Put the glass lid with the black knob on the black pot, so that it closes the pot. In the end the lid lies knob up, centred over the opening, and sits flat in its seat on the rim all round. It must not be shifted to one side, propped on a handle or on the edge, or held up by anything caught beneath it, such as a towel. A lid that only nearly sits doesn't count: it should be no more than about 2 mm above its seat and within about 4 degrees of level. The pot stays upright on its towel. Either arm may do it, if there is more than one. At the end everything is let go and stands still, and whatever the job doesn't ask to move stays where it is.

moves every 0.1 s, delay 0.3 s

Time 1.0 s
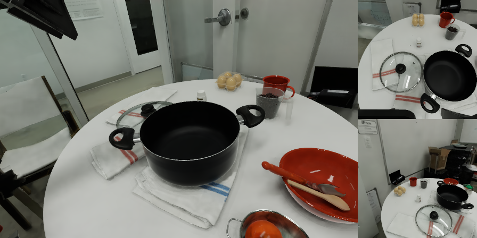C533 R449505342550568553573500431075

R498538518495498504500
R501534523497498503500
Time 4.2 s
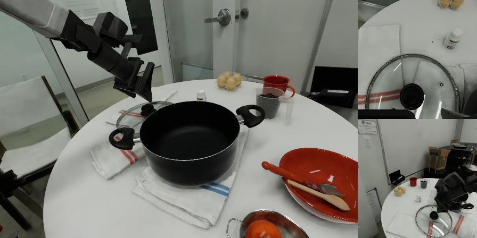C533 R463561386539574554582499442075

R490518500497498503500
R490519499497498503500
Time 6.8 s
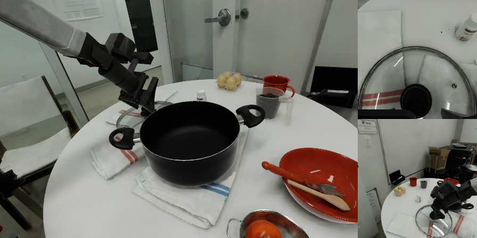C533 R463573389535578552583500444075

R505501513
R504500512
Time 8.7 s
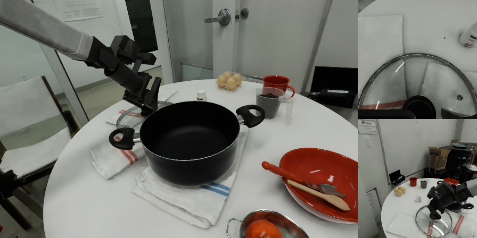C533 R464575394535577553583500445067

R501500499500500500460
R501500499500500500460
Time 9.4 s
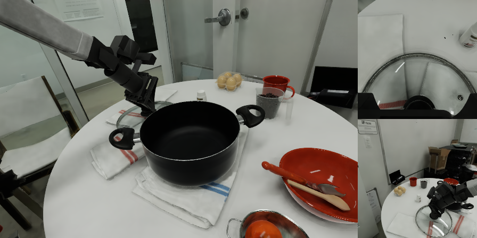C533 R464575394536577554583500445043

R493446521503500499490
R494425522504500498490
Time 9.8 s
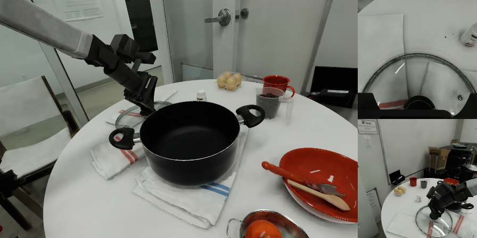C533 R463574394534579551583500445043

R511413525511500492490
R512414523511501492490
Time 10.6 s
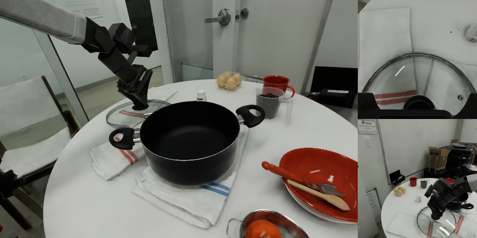C533 R458569394530584545583500445043

R514419512511503493490
R515412501508505494490
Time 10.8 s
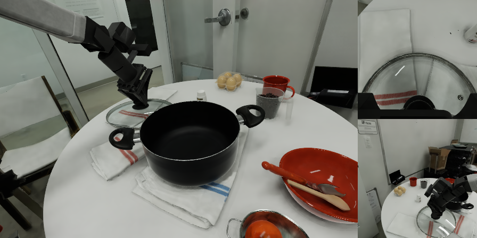C533 R459567395530583546583500445043

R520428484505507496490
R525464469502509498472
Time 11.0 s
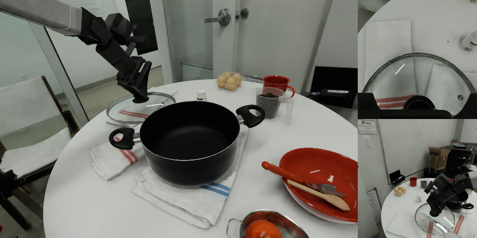C533 R460560397532581549583500445043

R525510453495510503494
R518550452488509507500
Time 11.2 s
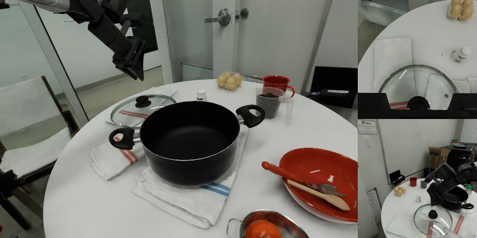C533 R462541400537575555583500444017

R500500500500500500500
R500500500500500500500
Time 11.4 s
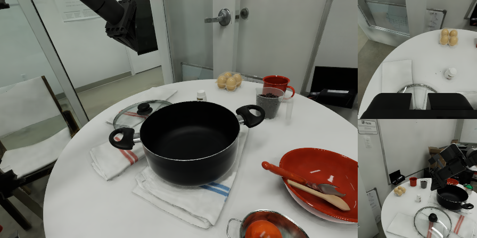C533 R466523400543566561581501442000

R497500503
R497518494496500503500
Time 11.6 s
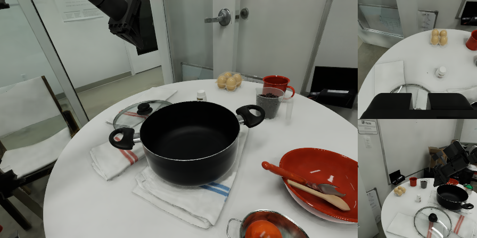C533 R470523395547566558578500437000

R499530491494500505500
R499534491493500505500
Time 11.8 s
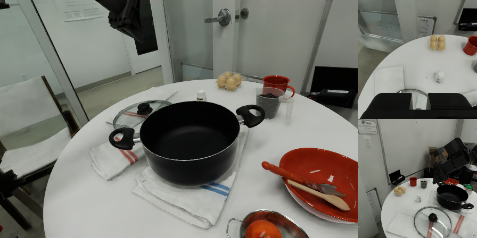C533 R471517397549562561578501438000

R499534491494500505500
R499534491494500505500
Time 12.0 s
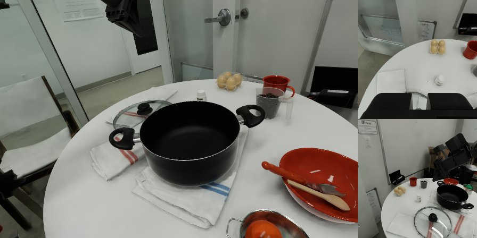C533 R471514397549561563578501438000

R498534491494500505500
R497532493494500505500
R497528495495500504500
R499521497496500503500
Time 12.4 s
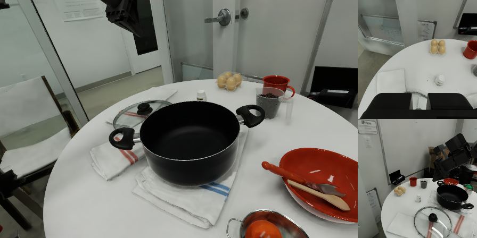C533 R470515397549561562578501438000

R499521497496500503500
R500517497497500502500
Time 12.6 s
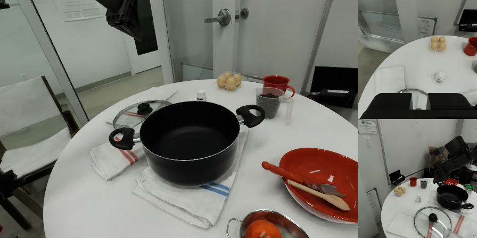C533 R470517396548563561578500438000

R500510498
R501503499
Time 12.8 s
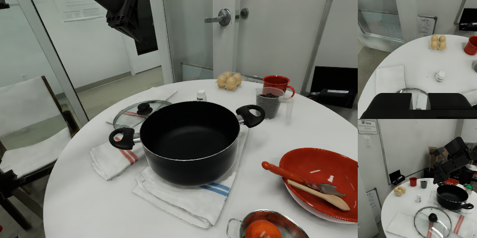C533 R470519396548564561578500438000

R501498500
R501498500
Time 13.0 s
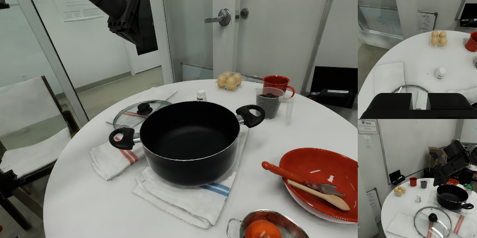C533 R469522396547566559578500438000

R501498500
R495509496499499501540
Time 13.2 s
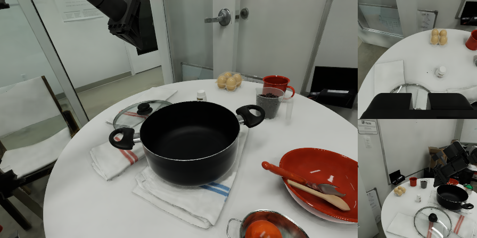C533 R469523395546566559578500438000

R489519493498498502540
R483528488496497503540
R480522489497496502540
R481509493500496500525
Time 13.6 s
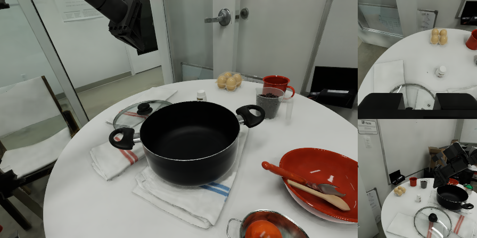C533 R469526395546567558578500438020

R481501495501495499512
R481497497502494499500
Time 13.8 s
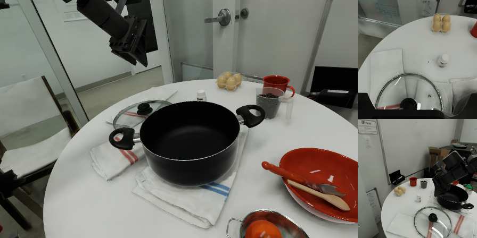C533 R466537391543572554579500438055

R480496499502494498500
R480501502501493499500
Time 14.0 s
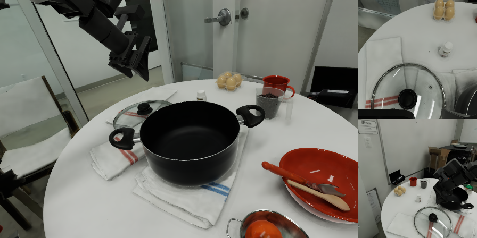C533 R463545388540576552579500439075

R480507504500493499500
R481510507501493499500
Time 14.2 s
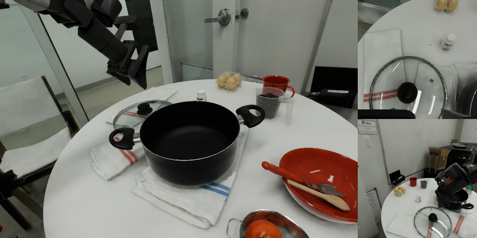C533 R461550385539577551580500439075

R485514509501493500500
R488518509499494501500
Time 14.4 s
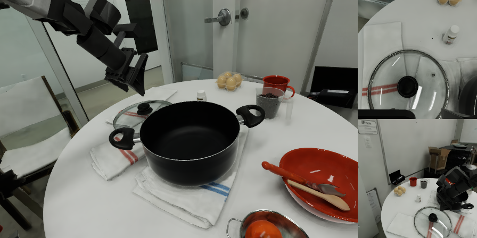C533 R459554383537578550581500441075

R490521509499495500500
R491519510499495500500
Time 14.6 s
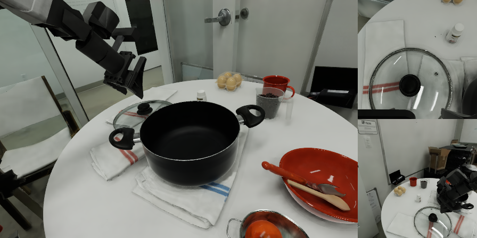C533 R457556383536578551582500442075

R494511513500495499500
R495505515501496499500
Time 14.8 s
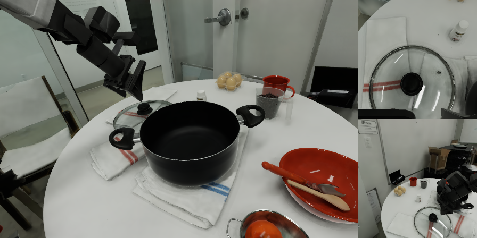C533 R456559383534579551582501443075

R498501517503496498500
R499497519504496497500
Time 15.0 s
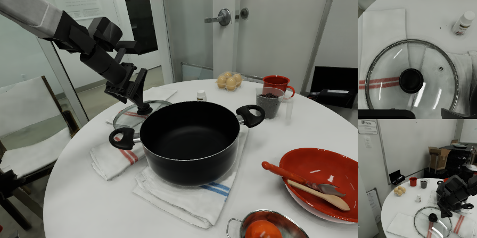C533 R455564382533580549583500444075

R499495520504496497500
R499495519503497497500
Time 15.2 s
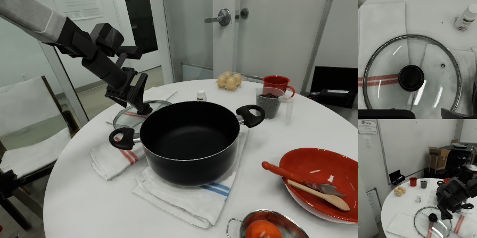C533 R455567382532581548583500444075

R499496520504497497500
R499494519504497497500
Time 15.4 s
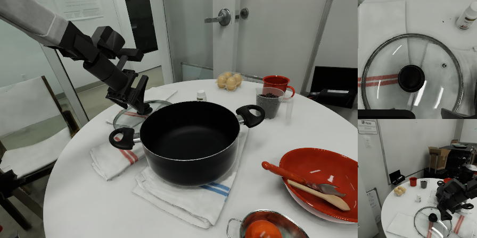C533 R455569382532581549583501444075

R499491517503497497500
R499489517503497497500
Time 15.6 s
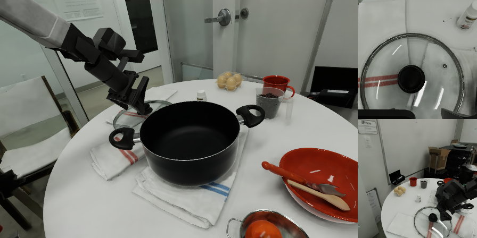C533 R455570383532581549583501444075

R499488517503497497500
R498489516503497497500
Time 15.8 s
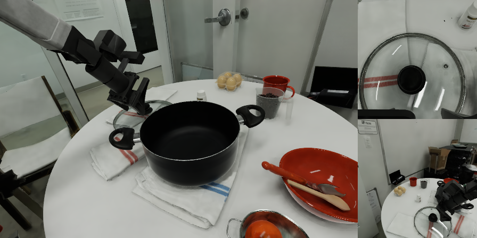C533 R455571383532581549583501445075

R498489516503497498500
R498491513502497498500
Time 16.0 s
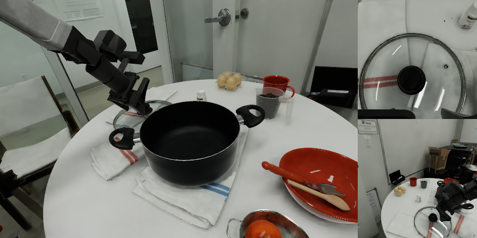C533 R455571383532581549583501445075

R499494508
hold
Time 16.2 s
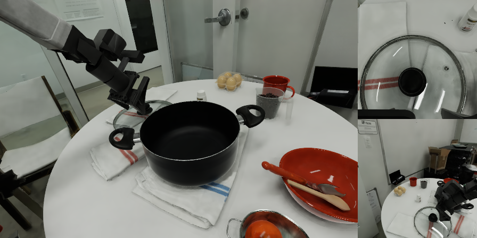C533 R455570384532580550584501445075

R500502499
R500502498
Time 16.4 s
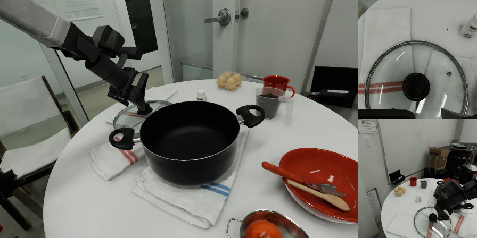C533 R455568387533579552584500446075

R500501499
hold
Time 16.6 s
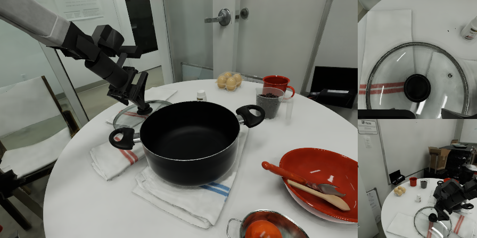C533 R455568388533579552585500447075

hold
hold
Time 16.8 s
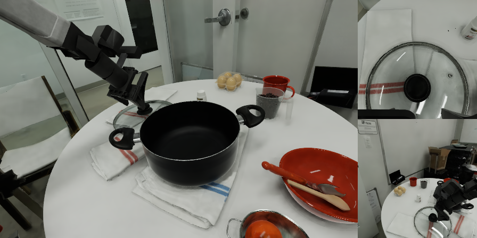C533 R455568387533579552585500447075

hold
R505505508502500499500
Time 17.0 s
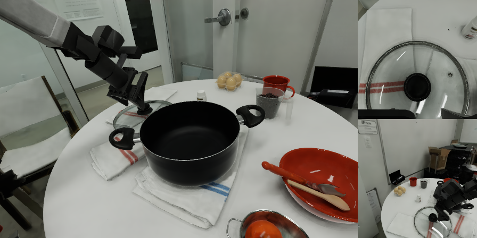C533 R455568387532579552585500447075

R509509514503500498500
R509511515504500498500
R508510514
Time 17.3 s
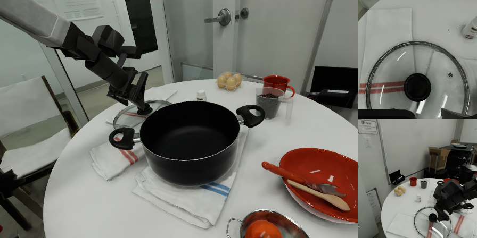C533 R455568388532579552585500447075

R507507513
R507503513
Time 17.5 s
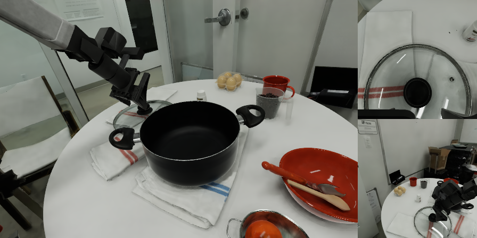C533 R456570390533578553585500447075

R505502510
R503502506
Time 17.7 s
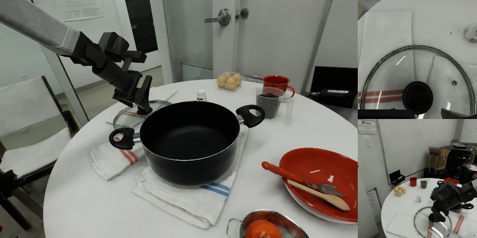C533 R457572392533577554585500447075

R502504505
R502505505
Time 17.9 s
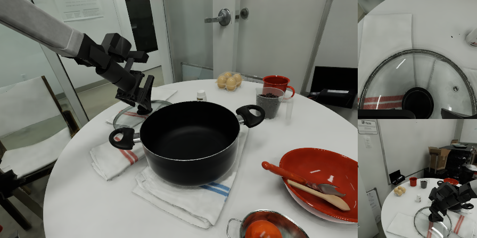C533 R459573394534576555585500447075

R502506505
R502505504
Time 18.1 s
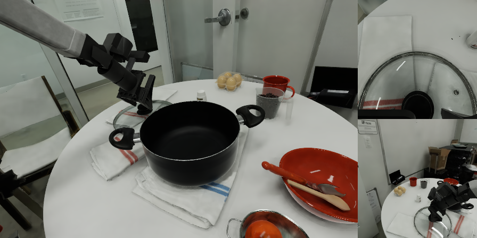C533 R460573395534576555585500447075

R501504503
R500502502
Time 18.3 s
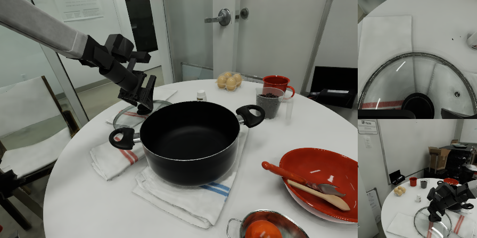C533 R460574396534576555585500447075

hold
hold
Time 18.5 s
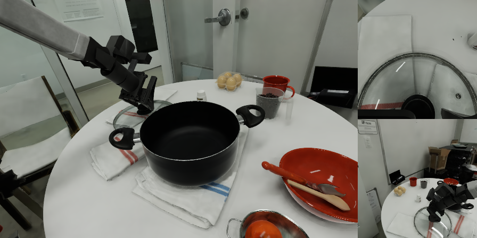C533 R460575397534576555585500447075

hold
R499500500500500500460
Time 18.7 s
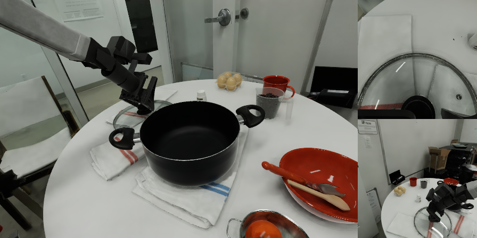C533 R460575397534576555585500447075

R499500500500500500460
R499500500500500500460
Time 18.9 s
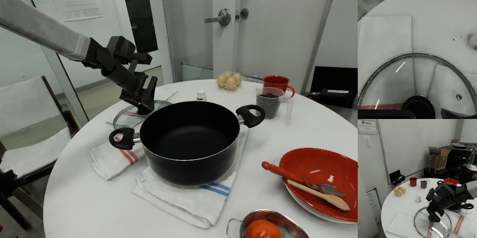C533 R461575397534576555585500447075

R500500500499500500460
R501500499499501500460
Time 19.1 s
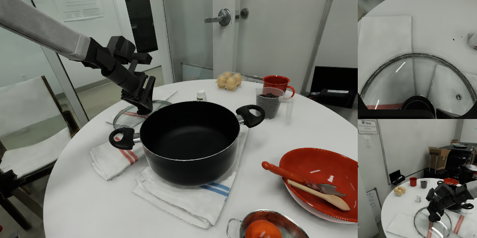C533 R460575397534576555585500448051

R501500499500501500460
hold
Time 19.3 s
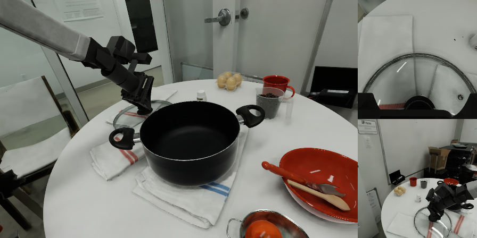C533 R460575397533576555585501448043

hold
hold
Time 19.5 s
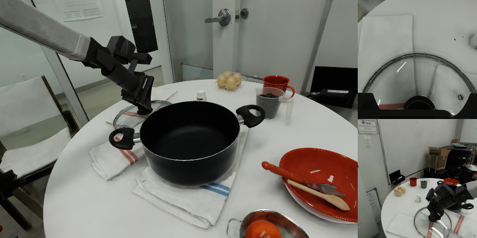C533 R460575397533576555585501448043

hold
R503496504502500498490
R505492509505500497490
R504483509505500497490
R502474508504500498490
R500459506502500498490
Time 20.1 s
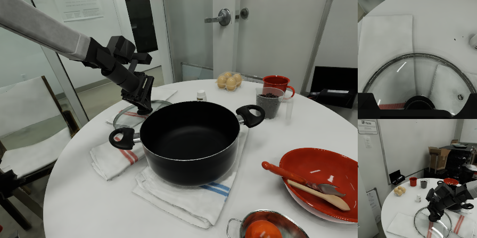C533 R460575397533576556585501448043

R499443507502500499490
R499421507502500499490
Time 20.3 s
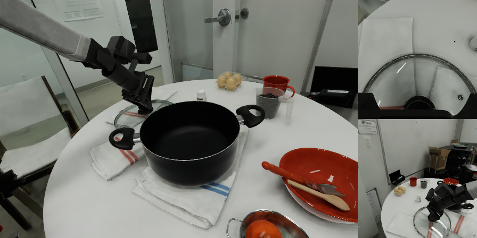C533 R461575398534575556585501448043

R504422515506500496490
R510424524511500493490
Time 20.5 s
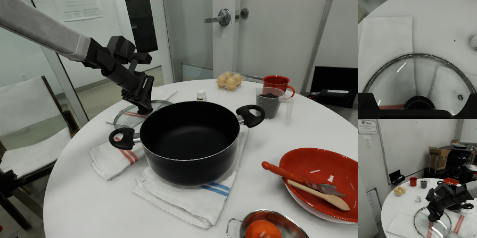C533 R460575397533577554585501448043

R514427529514500491490
R515428528514500492490
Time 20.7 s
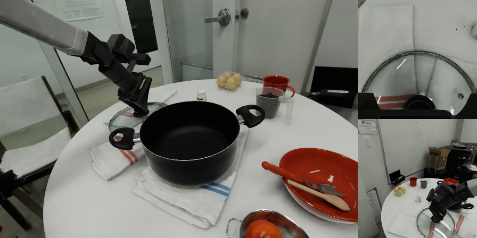C533 R457574393529583548585500448042

R515428527514500492490
R515428528514500492490
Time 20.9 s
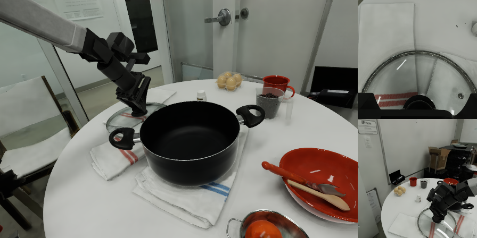C533 R456574392528584547585500448042

R515431526513500492490
R511417521510500493490
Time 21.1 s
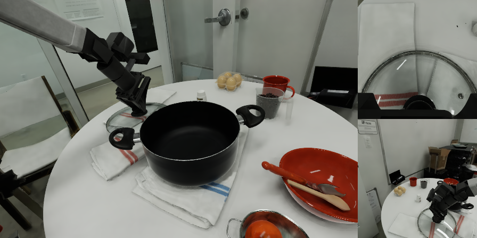C533 R456573392528583547585500448042

R511413506507503496490
R512416493504506497490
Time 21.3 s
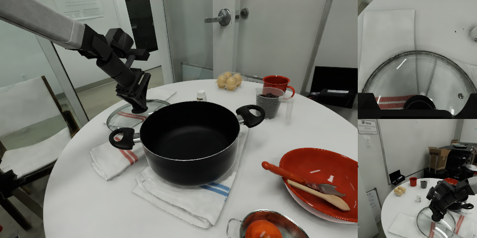C533 R457569394530581550585500448042

R521441481504508497490
R528467470502510497490
